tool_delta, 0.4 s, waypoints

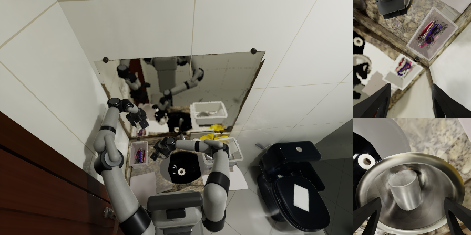R -115 1046 499, -6 100 5, -81 -8 58, 76. L -242 765 553, 0 100 0, -77 0 -64, 48. Camera 1182, -1 79 62, 100 2 0

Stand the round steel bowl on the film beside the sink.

R517537536500500478513 L500500500500500500501
